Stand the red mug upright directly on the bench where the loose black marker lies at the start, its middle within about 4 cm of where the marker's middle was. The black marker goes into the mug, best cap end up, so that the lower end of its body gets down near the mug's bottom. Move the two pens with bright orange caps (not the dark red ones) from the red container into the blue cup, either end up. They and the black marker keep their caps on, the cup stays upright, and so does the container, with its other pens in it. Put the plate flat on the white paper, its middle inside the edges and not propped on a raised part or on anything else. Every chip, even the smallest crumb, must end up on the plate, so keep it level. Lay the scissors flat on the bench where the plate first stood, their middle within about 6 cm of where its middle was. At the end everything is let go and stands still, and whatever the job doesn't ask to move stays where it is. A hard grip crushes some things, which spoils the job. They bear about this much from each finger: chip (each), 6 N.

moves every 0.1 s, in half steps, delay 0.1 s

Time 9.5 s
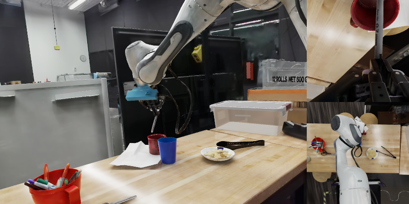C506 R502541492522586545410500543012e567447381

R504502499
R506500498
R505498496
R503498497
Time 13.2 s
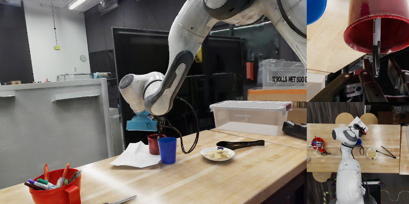C506 R503562495531571563410500544031e557455385

hold
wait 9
R496480489
R493464479
R499456466488500508500
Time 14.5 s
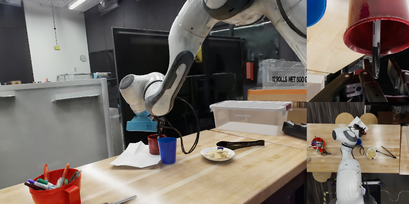C506 R502562494531571564410499544031e558454384

R511454454476502517500
R524468447458502532500
R533480448443500543500
R539488453439498549500
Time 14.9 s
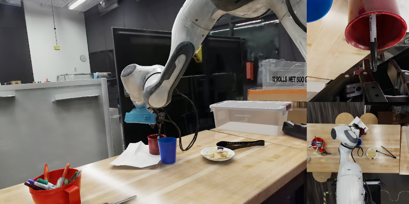C506 R503557490522582552411495546031e564450383

R540494456439498551500
R534498457446498546500
R524502453451496542500
R515502457459496535500
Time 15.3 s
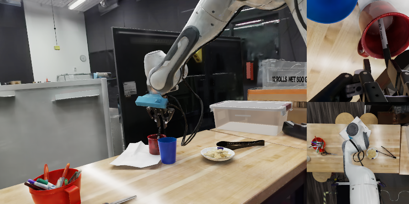C506 R509557486501596527414487550031e574446384

R507500459464496531500
R503498465473496524500
R501498468479496518500
R498496471484498510500
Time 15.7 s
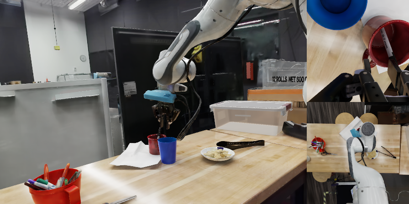C506 R511558484488598514416482551031e578445385

R496494472487498506500
R495494474489498504500
R496492476491496503500
R498492477491498503500
